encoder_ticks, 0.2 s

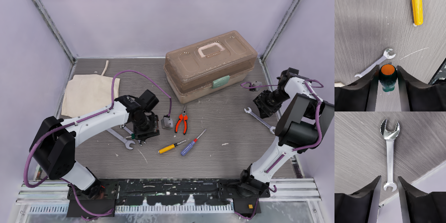R joints -26 108 79 -54 -12 -66, 326 -455 63, 18 16 -97, 66 -75 0, 32. L joints -42 93 64 -50 9 41, 218 104 82, 2 -25 -97, -99 -11 1, 34. Camera -112 -5 864, 49 1 -87, -1 -100 -1
1756,3281,2945,1428,1906,1295,32,1574,3107,2776,1476,2153,2512,34

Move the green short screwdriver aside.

1756,3281,2945,1428,1906,1295,32,1496,3013,2674,1501,2112,2349,0
